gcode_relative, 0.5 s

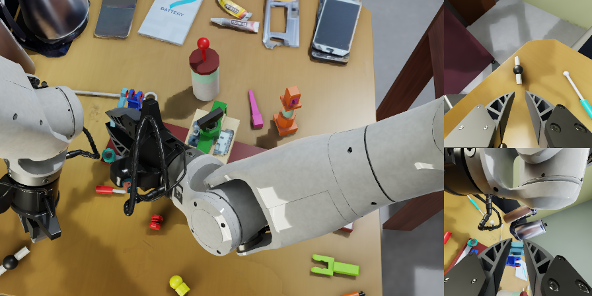R 403 236 196, 56 78 -27, 52 -7 85, 19. L 250 378 51, -39 25 -88, 71 69 -12, 29. Camera 92 42 834, 40 4 -91, 11 -99 0

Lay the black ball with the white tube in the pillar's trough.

T1 G91 G1 X-6.8 Y1.4 Z-3.1 A-1.5 B-8.6 C0.0 S0.0
T2 G91 G1 X-8.6 Y8.6 Z0.9 A2.1 B1.5 C3.5 S29.8
